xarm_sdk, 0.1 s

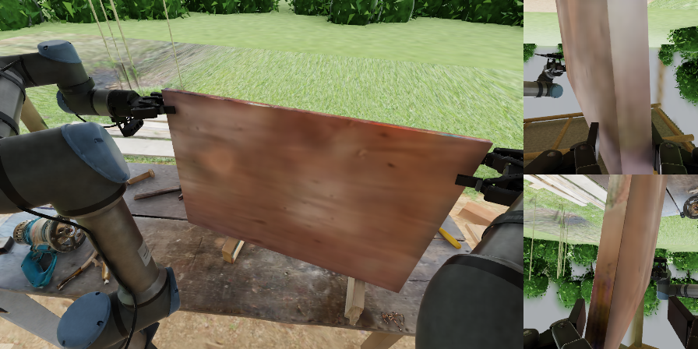R 334 -448 542, 43 88 -23, -90 41 -10, 72. L 466 239 541, 14 -99 -2, 99 14 -3, 42. Camera -113 -142 844, 74 16 -65, 22 -98 0
right.set_servo_cartesian([334.2, -447.9, 542.2, -157.1, 75.6, -92.3])
right.set_gripper_position(698)
left.set_servo_cartesian([466.0, 239.3, 541.3, -127.4, 88.0, 150.5])
left.set_gripper_position(404)

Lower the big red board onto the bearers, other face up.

right.set_servo_cartesian([349.0, -450.8, 541.2, -160.7, 75.6, -95.5])
left.set_servo_cartesian([481.5, 236.7, 540.4, -118.7, 86.2, 159.2])
left.set_gripper_position(399)
